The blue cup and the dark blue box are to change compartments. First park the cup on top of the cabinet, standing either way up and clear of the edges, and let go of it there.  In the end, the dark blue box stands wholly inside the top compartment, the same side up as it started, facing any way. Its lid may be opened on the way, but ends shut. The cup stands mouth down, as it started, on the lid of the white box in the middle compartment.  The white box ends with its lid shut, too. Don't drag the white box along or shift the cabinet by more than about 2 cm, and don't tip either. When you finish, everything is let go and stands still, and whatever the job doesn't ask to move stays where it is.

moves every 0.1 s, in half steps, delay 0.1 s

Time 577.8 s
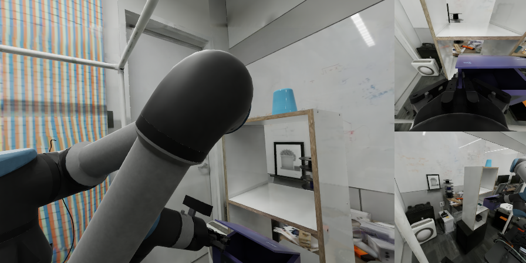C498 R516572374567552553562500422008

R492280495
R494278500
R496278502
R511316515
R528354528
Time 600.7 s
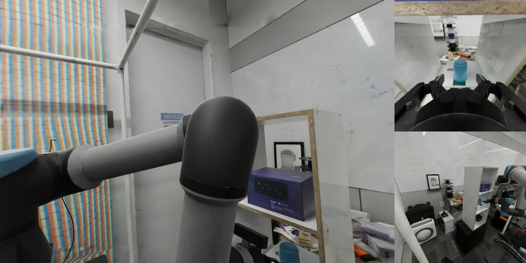C498 R554595378573538557562500421084

hold
hold
hold
hold
hold
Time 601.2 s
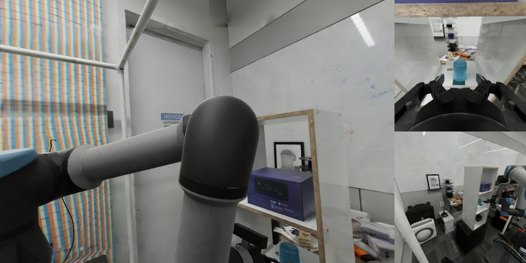C498 R554595377573537557562500421084

hold
hold
hold
hold
hold
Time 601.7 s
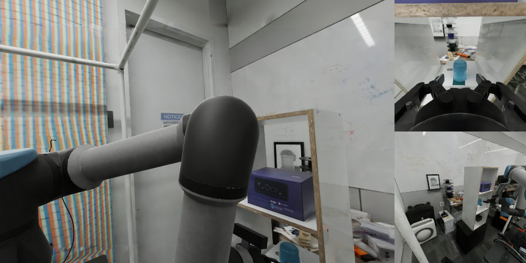C498 R554595377573537557562500421084

hold
hold
hold
hold
hold
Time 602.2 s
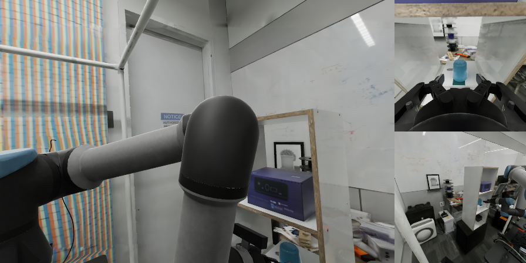C498 R554595377573537557562500421084

done
